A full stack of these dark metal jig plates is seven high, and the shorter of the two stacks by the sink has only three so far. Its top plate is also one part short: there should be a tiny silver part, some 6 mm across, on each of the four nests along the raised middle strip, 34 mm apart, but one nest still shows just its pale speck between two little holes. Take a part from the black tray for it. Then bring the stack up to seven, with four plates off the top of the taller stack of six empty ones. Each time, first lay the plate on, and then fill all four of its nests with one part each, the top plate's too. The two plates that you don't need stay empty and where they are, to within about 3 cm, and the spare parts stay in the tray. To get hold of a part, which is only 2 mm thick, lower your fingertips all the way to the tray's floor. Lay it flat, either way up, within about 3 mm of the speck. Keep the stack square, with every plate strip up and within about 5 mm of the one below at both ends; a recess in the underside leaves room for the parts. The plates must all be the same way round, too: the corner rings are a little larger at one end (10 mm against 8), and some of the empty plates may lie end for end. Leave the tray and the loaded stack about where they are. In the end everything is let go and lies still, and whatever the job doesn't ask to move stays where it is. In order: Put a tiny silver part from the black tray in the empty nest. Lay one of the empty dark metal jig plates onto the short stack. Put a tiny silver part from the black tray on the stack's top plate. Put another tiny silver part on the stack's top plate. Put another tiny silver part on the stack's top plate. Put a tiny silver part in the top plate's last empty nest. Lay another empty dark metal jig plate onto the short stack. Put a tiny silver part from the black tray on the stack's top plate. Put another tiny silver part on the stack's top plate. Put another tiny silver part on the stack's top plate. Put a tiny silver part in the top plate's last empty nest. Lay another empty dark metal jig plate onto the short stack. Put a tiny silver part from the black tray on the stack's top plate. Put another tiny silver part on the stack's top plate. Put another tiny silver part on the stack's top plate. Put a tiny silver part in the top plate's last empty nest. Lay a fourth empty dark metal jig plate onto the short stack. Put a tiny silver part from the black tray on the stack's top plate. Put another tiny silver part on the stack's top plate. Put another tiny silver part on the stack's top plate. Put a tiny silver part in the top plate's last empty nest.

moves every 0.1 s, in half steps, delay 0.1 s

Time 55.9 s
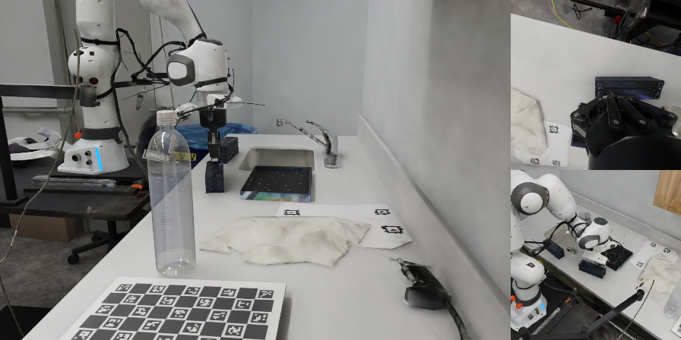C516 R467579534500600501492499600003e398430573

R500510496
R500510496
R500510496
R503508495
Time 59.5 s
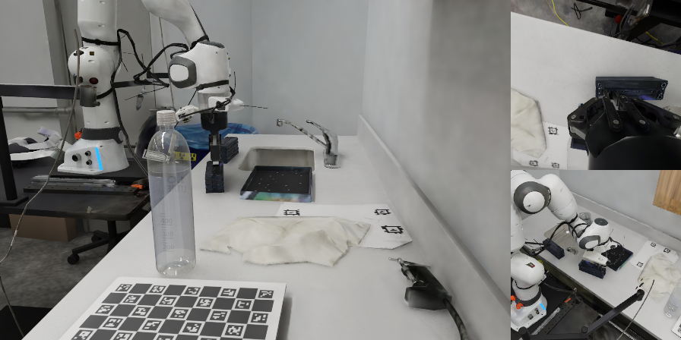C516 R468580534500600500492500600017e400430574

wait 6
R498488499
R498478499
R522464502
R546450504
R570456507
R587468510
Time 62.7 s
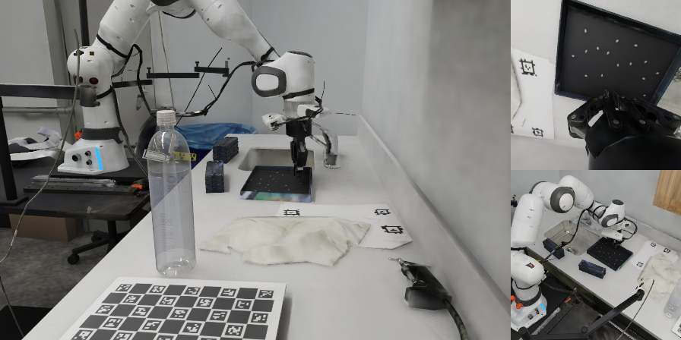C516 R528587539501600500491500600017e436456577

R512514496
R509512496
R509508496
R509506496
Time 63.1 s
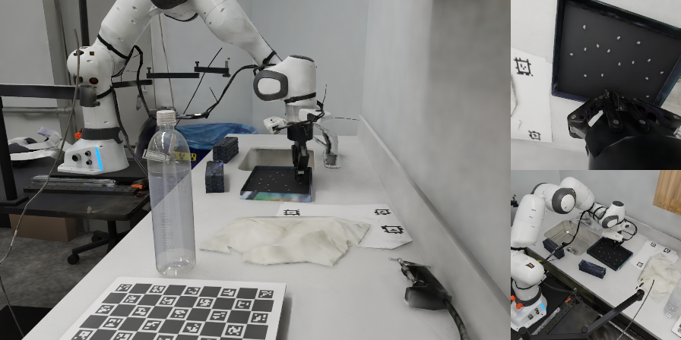C516 R529590539500600500491500600017e438458577

R510504495
R510504495
R509504493
R509504493
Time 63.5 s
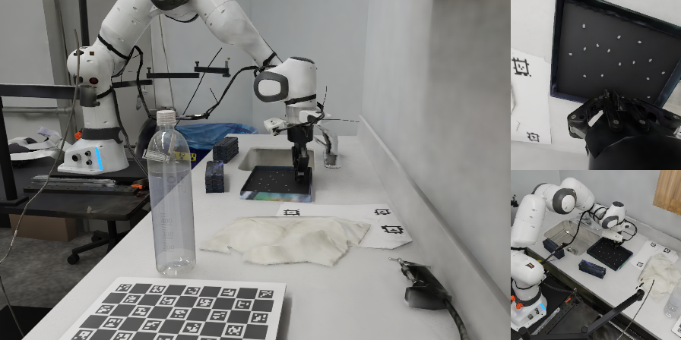C516 R529591539500600500491500600017e438459577

R510504495
R510502495
R510502495
R510502495
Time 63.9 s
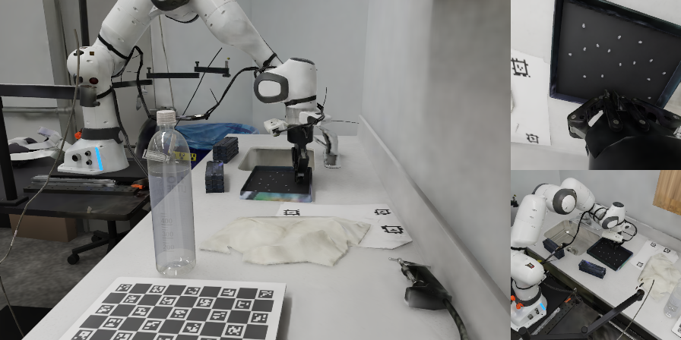C516 R529592539499600500491500600017e438459577

R510502495
R509504496
R507504497
R504504498
hold
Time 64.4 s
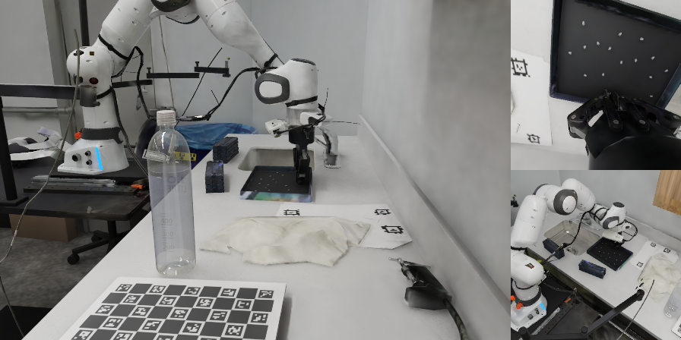C516 R530592539500600500493500600017e439460576

hold
hold
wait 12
R500504500500498500483
R500504500500498500483
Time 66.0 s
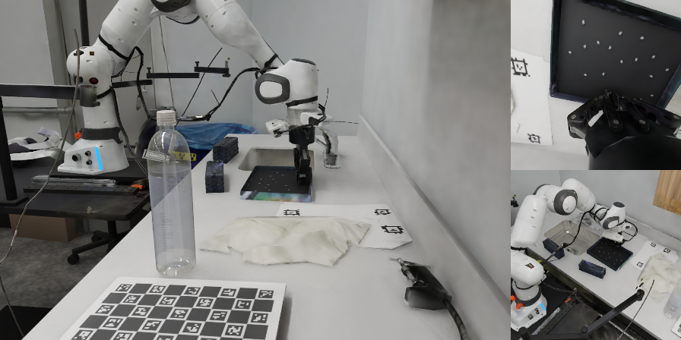C516 R530592539500600500493500600016e439460576

R498504499500500500485
R496502495500500500495
R496502495
R496502495
R495502497
R497502498
R497502498
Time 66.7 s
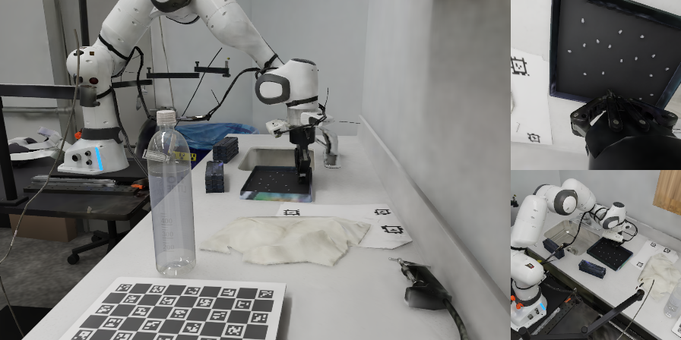C516 R530592539501600500493500600004e439460576

R496502500
R496502500
R496502500
R496502500
R496502500
R496502500
R496502500
R496502500
R496502500
R496502500
R496502500
R496502500
R496502500
R496502500
R496488500
R496474500
R464454502
R435434503
R407428507
R391424511
R383426516
R402436520
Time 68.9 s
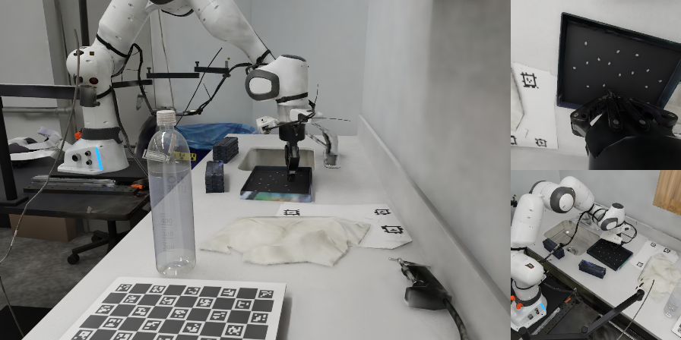C516 R521589537500600500495500600004e434454576

R402440520
R399442521
R390444520
R409448520
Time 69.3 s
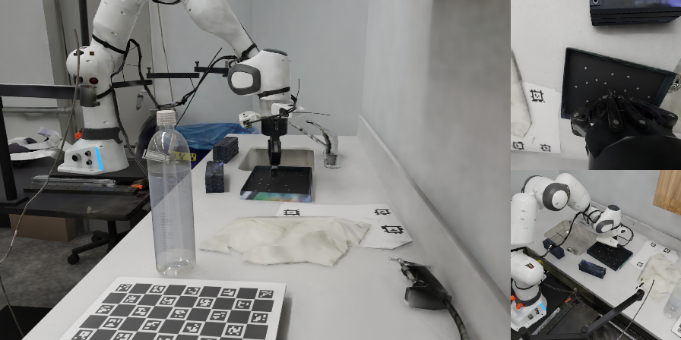C516 R508585538499600500495500600004e426445576

R406446521
R403446521
R394446521
R410450521
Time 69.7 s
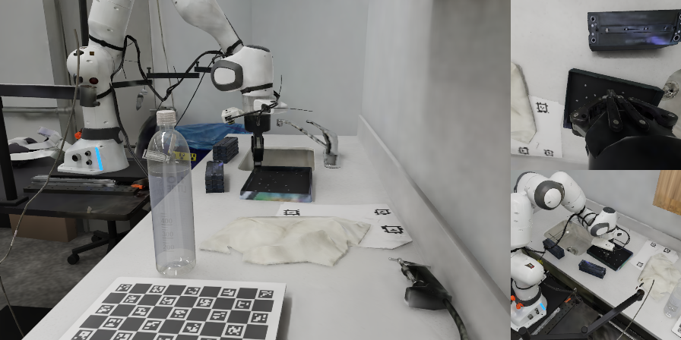C516 R498583538499600500495500600004e419440576

R408450522
R407452523
R400454524
R413456525
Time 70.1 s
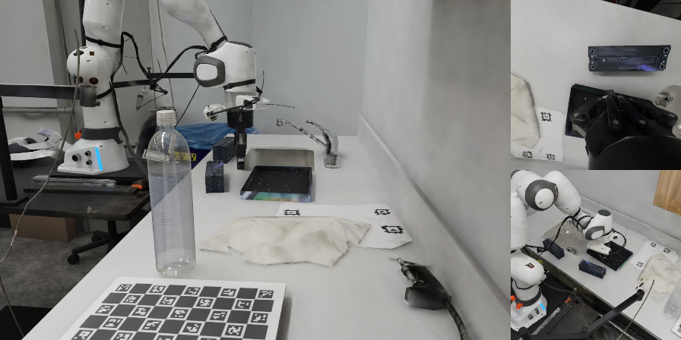C516 R484580539499600500493500600004e409434575

R422464525
R432470524
R440476522
R446480519
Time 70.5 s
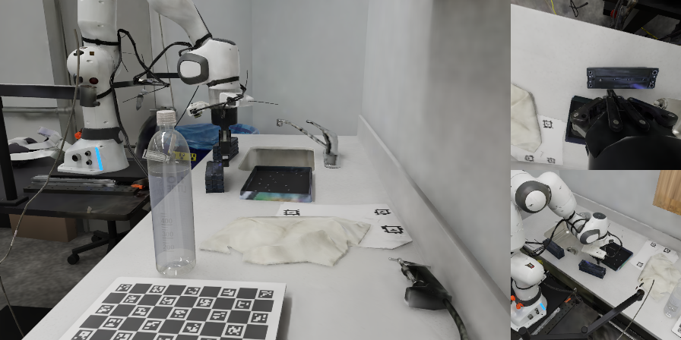C516 R473578540499600500493500600004e400430575

R456480518
R470486515
R483490513
R488494512
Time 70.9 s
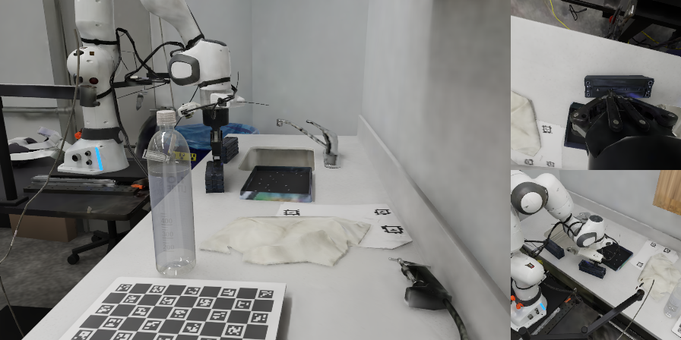C516 R468579541499600500493500600004e397429574

R492492509
R495492509
R498490508
R498490508
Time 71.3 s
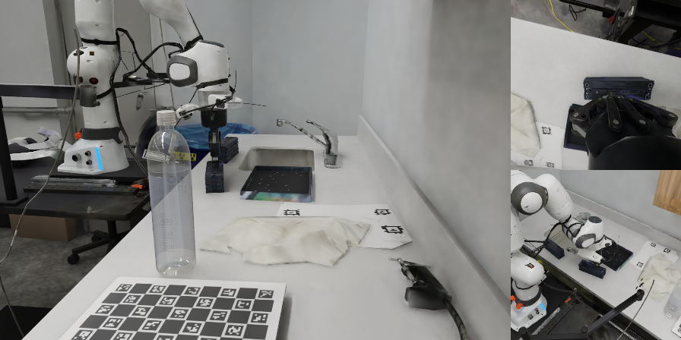C516 R467580541499600499493500600004e397429574

R498490508
R498492508
R498492508
R499490509
R499490509
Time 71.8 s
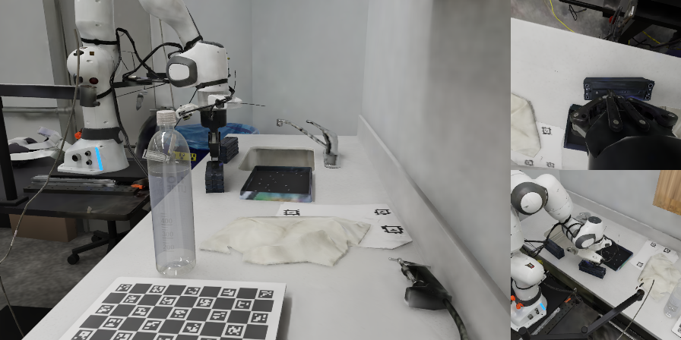C516 R467580541500600499493501600004e397429574

R499490509
R499490509
R499492509
R500496507
R500500504
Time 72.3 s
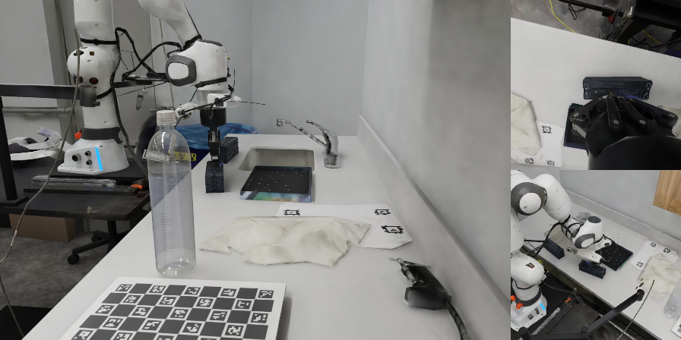C516 R467579542500600500493500600004e395429574

hold
R500504500
R501506498
R501506498
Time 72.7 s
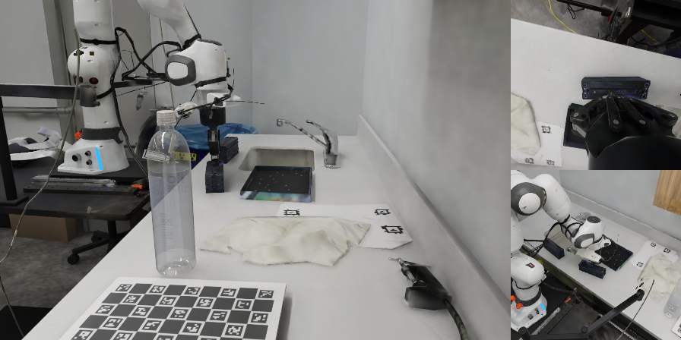C516 R466579542501600500493500600004e395429574

R502508497
R502508497
R502508497
R502510497
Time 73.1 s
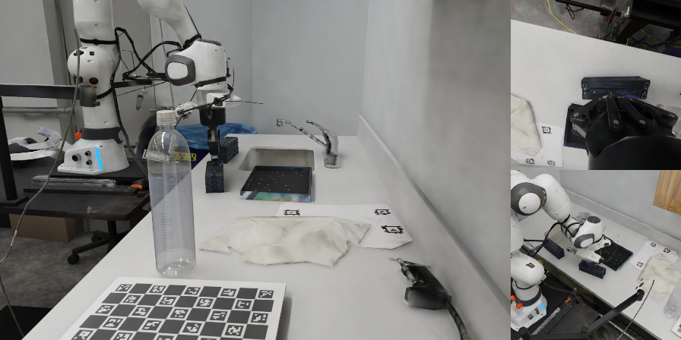C516 R466579542501600501494500600004e395429574

R502510497
R502510497
R502508497
R502506497
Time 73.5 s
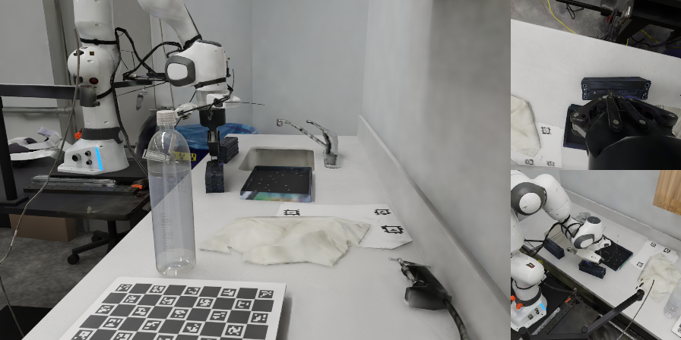C516 R466580542501600500493500600004e395429574

R504502498
R504500500
R504498500
R504496500
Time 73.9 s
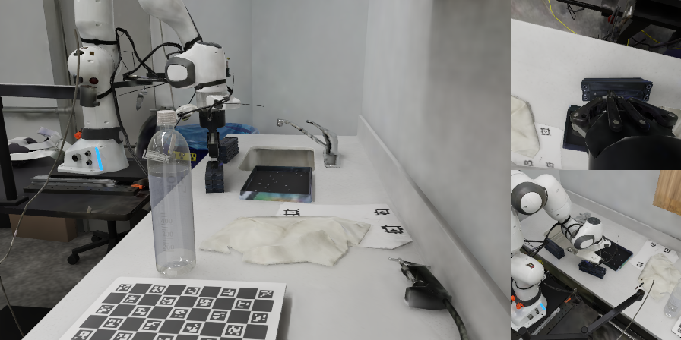C516 R466581542500600500493500600004e396429575

R504498500
hold
hold
hold
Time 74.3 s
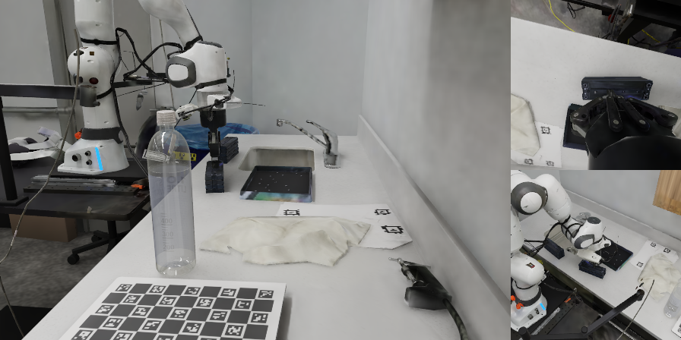C516 R467580542501600500493500600004e396429575

hold
hold
R498500499501500503514
R498500499501500503513
R498500499501500503513
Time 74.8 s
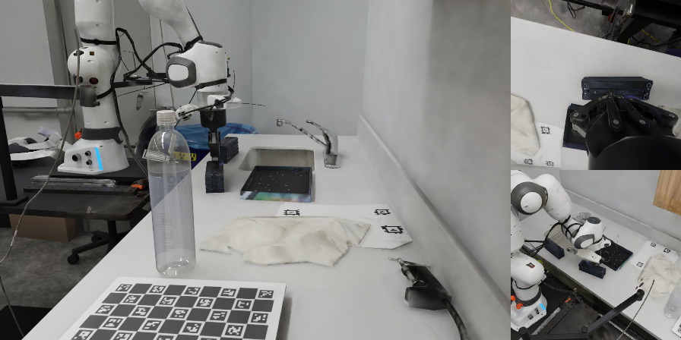C516 R467580542501600500493500600009e396429575

hold
hold
hold
hold
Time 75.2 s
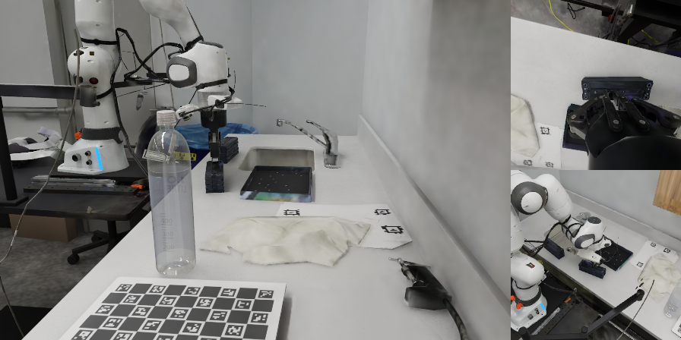C516 R467580542500600500493500600017e397429575

hold
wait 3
R498486499
R498474499
R524464507
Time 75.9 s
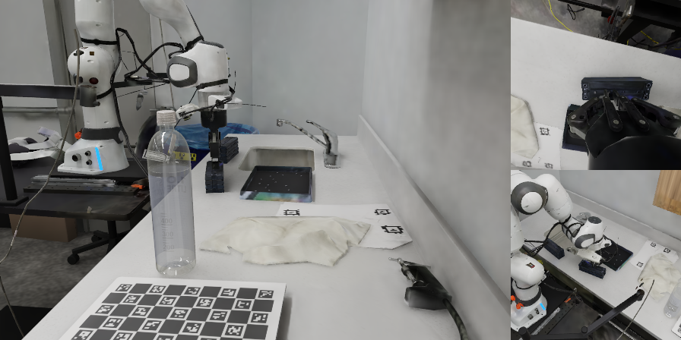C516 R467580542499600500493500600017e397429575

R548454517
R571464526
R585480533
R591498536
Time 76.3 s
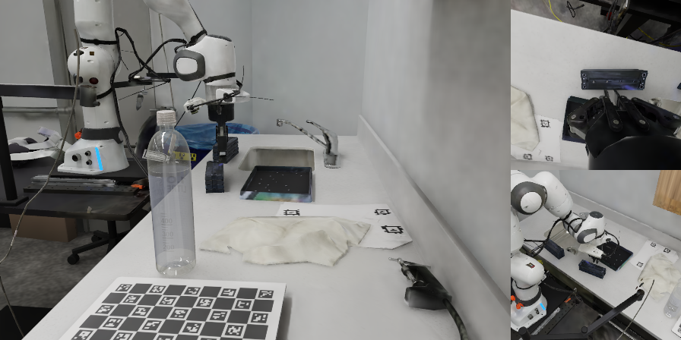C516 R473575544500600501492499600017e397429575

R593516535
R598528535
R600532532
R603532531
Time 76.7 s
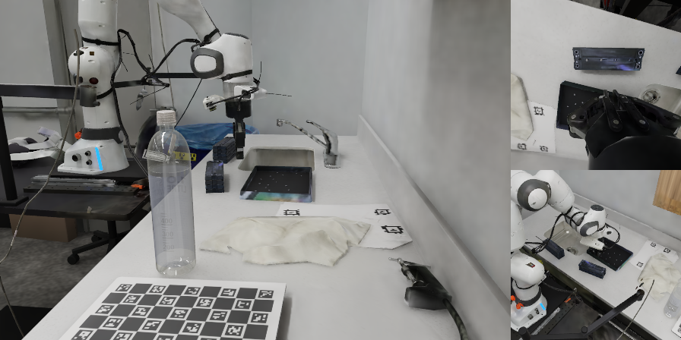C516 R486575549501600501491499600017e403432577

R603530531
R603528531
R603530531
R603534531
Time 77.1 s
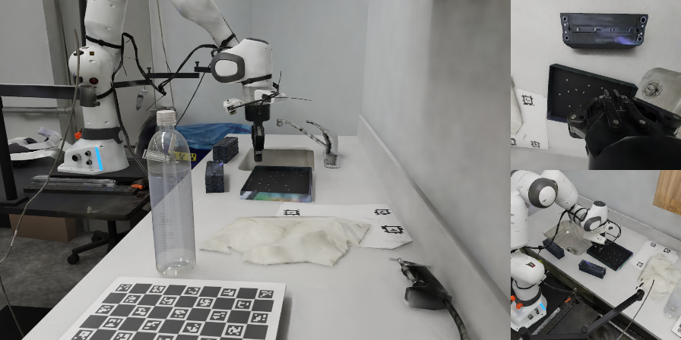C516 R500578554500600500491500600017e414437579

R595534529
R574530521
R558534516
R547536512
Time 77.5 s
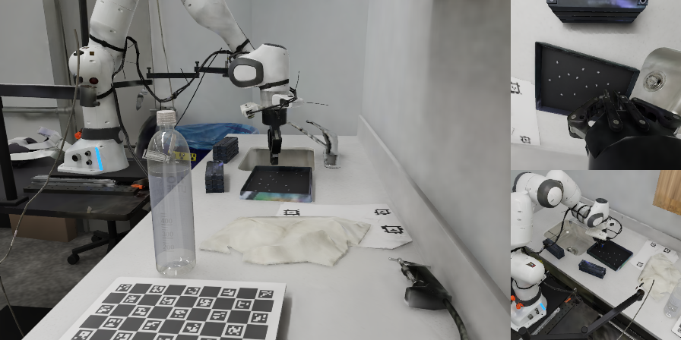C516 R512582558500600500491499600017e423443581

R539536512
R533534511
R525524508
R519522504
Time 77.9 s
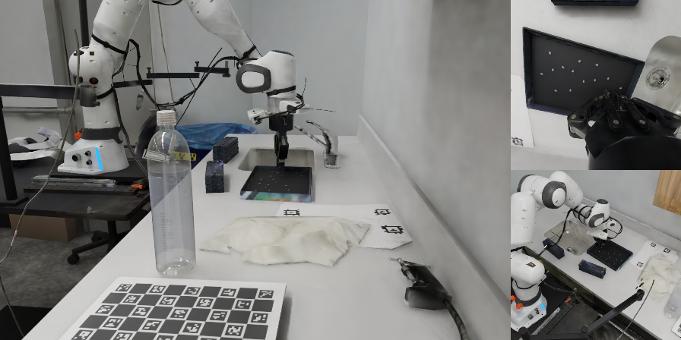C516 R516587559499600500491500600017e428447581

R514520504
R511518502
R509514501
R509512501
